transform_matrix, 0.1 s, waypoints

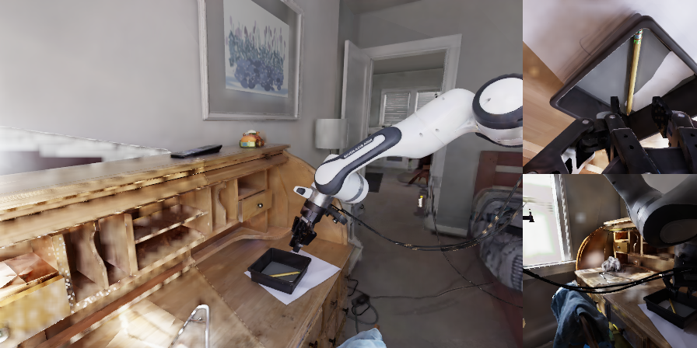R 716 61 103, 23 38 -90, -89 45 -3, 36. Camera 165 670 537, 75 -63 -21, -64 -77 -1
matrix: -0.394 -0.891 0.225 0.716 -0.805 0.453 0.383 0.061 -0.443 -0.030 -0.896 0.103; gripper: 0.036

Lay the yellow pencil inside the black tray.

matrix: -0.404 -0.896 0.185 0.665 -0.811 0.444 0.382 0.046 -0.424 0.005 -0.905 0.158; gripper: 0.070
